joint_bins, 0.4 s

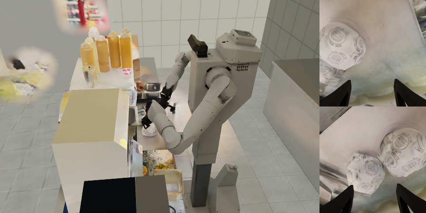R joints -21 -68 62 134 56 -12 76, 327 -223 168, 26 -6 -96, 56 82 10, 56. L joints 52 32 -84 -109 -60 -46 64, 437 -65 172, 15 -22 -96, 60 79 -9, 56. Camera 529 1580 1467, -9 -82 -56, -99 11 0

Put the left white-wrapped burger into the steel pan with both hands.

143 123 135 123 156 109 88 72 138 131 111 145 79 129 38 72
